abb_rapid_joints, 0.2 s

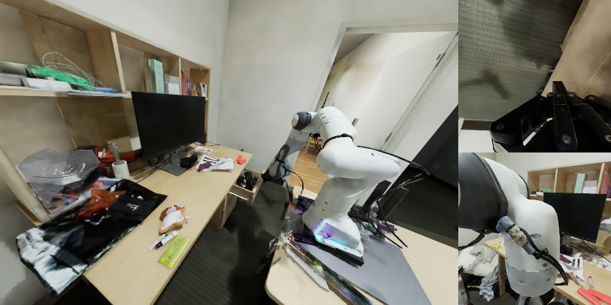R joints -58 61 1 -116 -24 194 32, 364 -443 -147, 24 -17 -96, 88 46 14, 0. Camera 180 600 554, 46 -79 -42, -83 -54 12
MoveAbsJ [-57.5,60.6,1.0,-116.1,-23.8,194.2,31.6], vmax, fine, tool0;
g_MoveTo 0.0;

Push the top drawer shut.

MoveAbsJ [-58.8,66.5,5.1,-110.4,-26.4,197.9,29.2], vmax, fine, tool0;
